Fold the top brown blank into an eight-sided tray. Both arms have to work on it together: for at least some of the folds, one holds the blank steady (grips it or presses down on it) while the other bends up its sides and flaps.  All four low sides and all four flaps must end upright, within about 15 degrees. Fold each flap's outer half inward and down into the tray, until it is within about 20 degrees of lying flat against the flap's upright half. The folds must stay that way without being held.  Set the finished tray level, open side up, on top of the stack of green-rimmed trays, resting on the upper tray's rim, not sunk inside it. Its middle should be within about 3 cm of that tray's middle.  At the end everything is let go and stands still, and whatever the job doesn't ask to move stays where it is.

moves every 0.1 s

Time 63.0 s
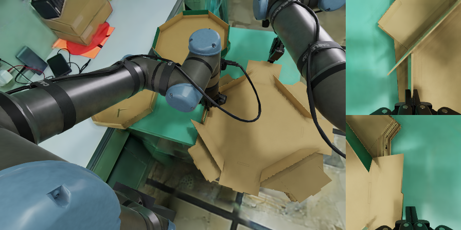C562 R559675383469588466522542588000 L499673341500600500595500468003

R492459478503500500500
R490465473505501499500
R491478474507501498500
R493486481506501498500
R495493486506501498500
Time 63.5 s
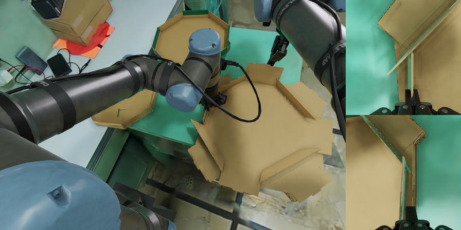C562 R556664373470591472523535591000 L499673341500600500595500468004

R494494486505501499500
R495494486505501498500
R496495490504501499500
R496497490505501498500
R496500489506502499500
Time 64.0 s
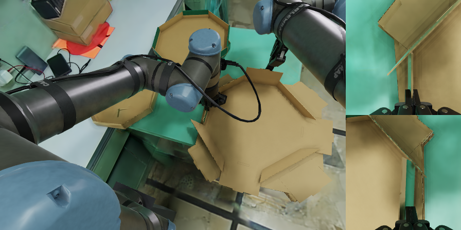C562 R554663367472594479526528593000 L499673341500600500595500468004

R495501485507502498500
R495501486507502498500
R495501487506501498500
R496502488507501498500
R496502488507501498500
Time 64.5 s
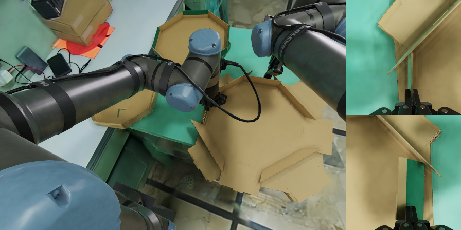C562 R552664361475596490528518594000 L499673341500600500595500468004

R495503486508502497500
R495503486507502497500
R496502489506502498500
R497505493506501499500
R497509495507501498500
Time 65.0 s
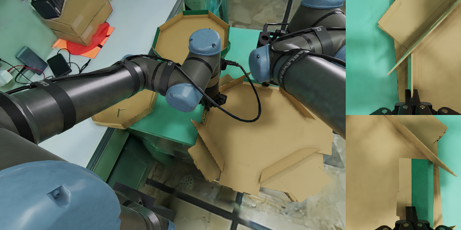C562 R550667356478598500531507595000 L499673341500600500595500468004

R497513493508501497500
R498509495506502498500
R500509500507502498500
R502509506509502498500
R502511508512502496500
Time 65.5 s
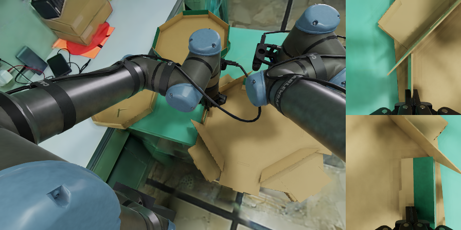C562 R550672356483598512534494594000 L499673341500600500595500468004

R502511508512503496500
R502508508512503496500
R503505509511503497500
R503503510511502497500
R503502510511502496500
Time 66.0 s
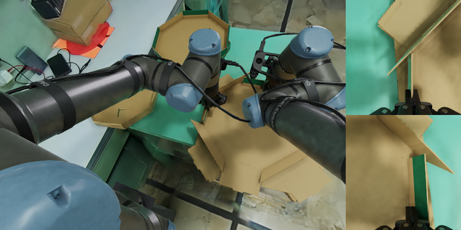C562 R551676360489595530537475590000 L499673341500600500595500468004

R503502510507501497500
R504501511503501499500
R503500508
R502499504
R500486501
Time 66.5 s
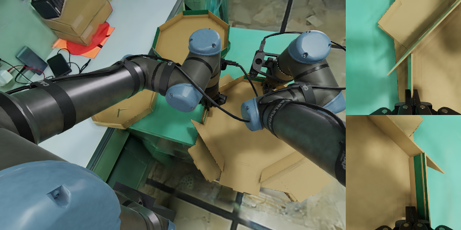C562 R552676363491593534537471588000 L499673341500600500595500468004

R500473501
R499467500497499501500
R499472499493498503500
R499475499490498504500
R500475500489498504500
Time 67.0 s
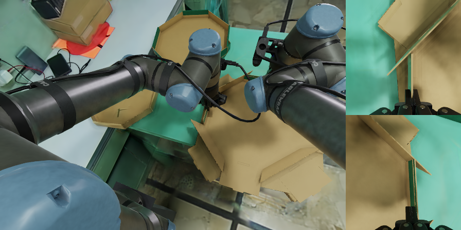C562 R552665362487596525536481591000 L499673341500600500595500468004

R501463486493498502500
R503452473497499501500
R502463476
R501483490
hold
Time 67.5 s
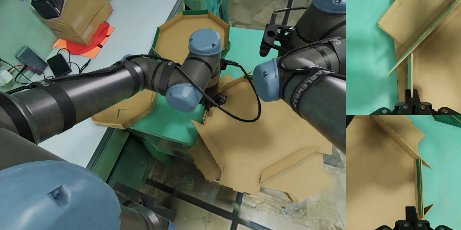C562 R553652355486597521535486592000 L499673341500600500595500468004

hold
R500499496500501501500
R499499485500504501500
R497498469500509502500
R496498453500513502500
R497499440499517504500
R499503430499520504500
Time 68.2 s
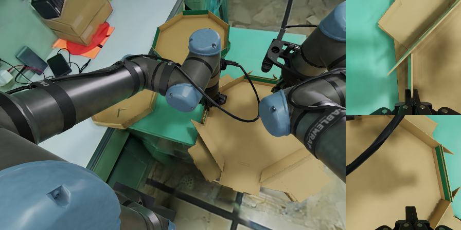C562 R552652337486597522552488585000 L499673341500600500595500468004

R502509423499522505500
R506515419499523505500
R509520419499523505500
R512524422499523505500
R513528428499521505500
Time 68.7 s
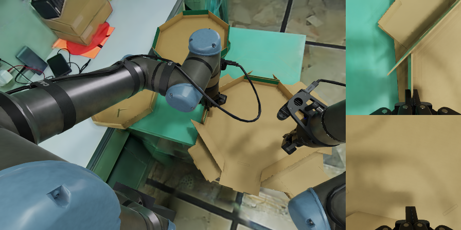C562 R555661301487596525579495561000 L499673341500600500595500468004

R515529436499519505500
R513527448499516504500
R511522461500512503500
R507514477500508502500
R503506490500503501500
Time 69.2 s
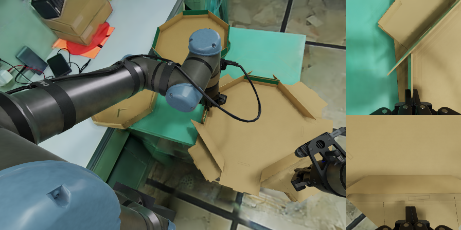C562 R560671281488596526590500544000 L499673341500600500595500468004

hold
hold
hold
hold
R500506502
R499511504
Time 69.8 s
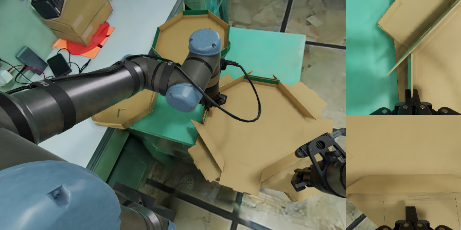C562 R560672282488596526590500544000 L499673341500600500595500468004

R499516505
R499516505
R500511503
R499505505
R497499507
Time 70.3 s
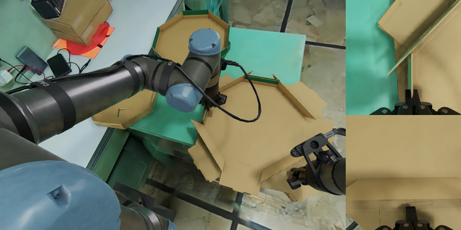C562 R559677284488596526590500544000 L499673341500600500595500468004

R495497510
R494495510
R494493511
R495491511
R495491512
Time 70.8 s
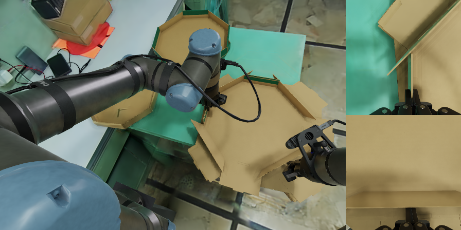C562 R557674288488596526590500544000 L499673341500600500595500468004

R495492511
R495495509
R496496507
R498497504
R499497502
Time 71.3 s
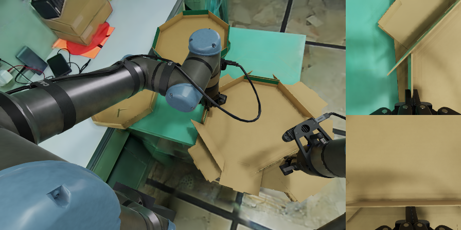C562 R555672292488596526590500544000 L499673341500600500595500468004

R503488495
R505478491
R506464488
R506458488
R491450486
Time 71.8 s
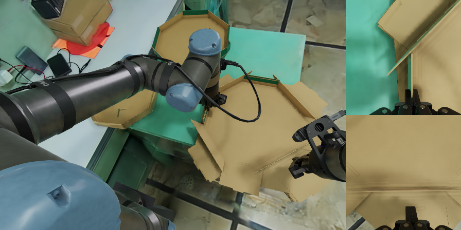C562 R557659287488596526590500544000 L499673341500600500595500468004

R477446484
R465444483
R466444483
R478464489
R491484495
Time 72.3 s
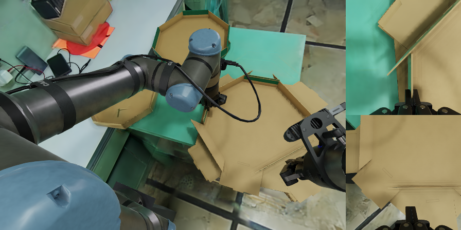C562 R545638280488596526590500544000 L499673341500600500595500468004

hold
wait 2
R497503500
R490512498499501498500
R480524495497502494500
R471536491497502490500
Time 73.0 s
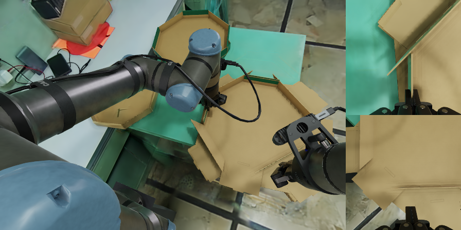C562 R541643279492597524590497543000 L499673341500600500595500468004

R465543487498502488500
R462547482500502486500
R462547479503502485500
R464545477507501485500
R468540478510500487500
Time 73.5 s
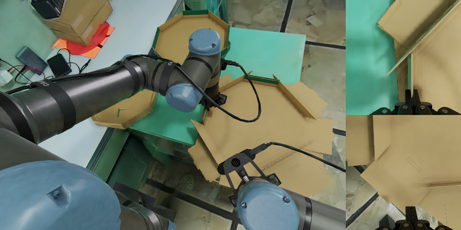C562 R524664271513595528588476540000 L499673341500600500595500468004

R471533479512499490500
R476526482512498493500
R482519486510498496500
R489512492506499497500
R495505496503500499500
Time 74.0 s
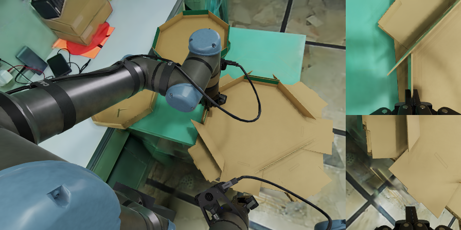C562 R515673264521588542585462537000 L499673341500600500595500468004

R499501499
hold
hold
hold
R501506502
R501512503
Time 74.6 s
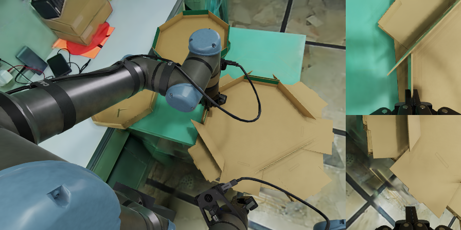C562 R515674265521588542585462536000 L499673341500600500595500468004

R501517504
R500516504
R501516504
R501514504
R502513506
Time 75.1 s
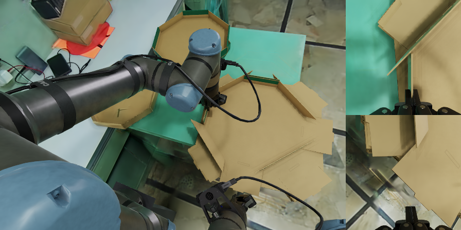C562 R516681266521588542585462536000 L499673341500600500595500468004

R502512508
R503511509
R503503508
R503495508
R502483507
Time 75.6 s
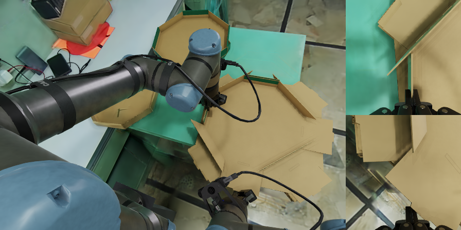C562 R517683270522588542585462537000 L499673341500600500595500468004

R501476506
R501465510
R503460514
R506461523497500501500
R509467528495500502500
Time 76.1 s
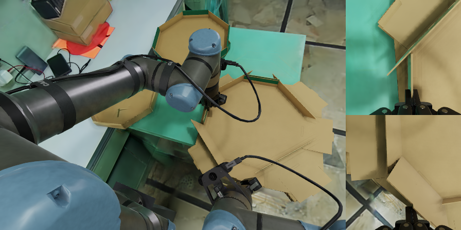C562 R519668276521589541585463537000 L499673341500600500595500468004

R509480526493500502500
R506489519494500502500
R504495515494501502500
R503495515494501502500
R503495515494501502500
